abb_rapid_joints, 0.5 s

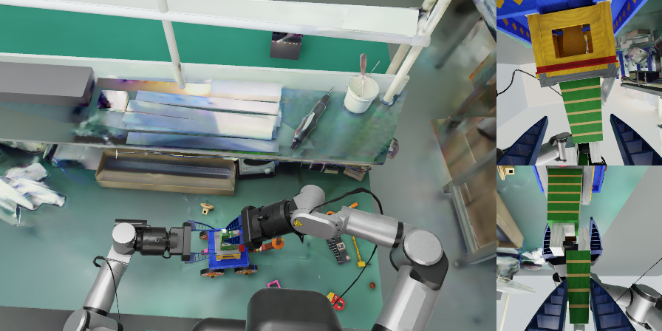R joints -91 -52 75 -104 63 -42 -128, 329 112 349, -8 70 -70, -99 -14 -2, 23. L joints -11 52 -11 -84 128 75 15, 336 163 235, 12 -95 -28, 99 10 11, 71. Camera 57 56 1356, 45 1 -89, 6 -100 2
T_ROB_R: MoveAbsJ [-90.8,-52.2,74.5,-104.3,63.3,-41.6,-128.0], vmax, fine, tool0;
T_ROB_R: g_MoveTo 23.1;
T_ROB_L: MoveAbsJ [-11.0,52.2,-10.9,-84.0,128.2,75.1,14.6], vmax, fine, tool0;
T_ROB_L: g_MoveTo 70.7;

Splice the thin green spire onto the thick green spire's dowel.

T_ROB_R: MoveAbsJ [-90.7,-52.2,74.5,-104.3,63.2,-41.8,-128.1], vmax, fine, tool0;
T_ROB_R: g_MoveTo 9.3;
T_ROB_L: MoveAbsJ [-12.2,49.9,-10.4,-81.2,127.9,76.4,9.8], vmax, fine, tool0;
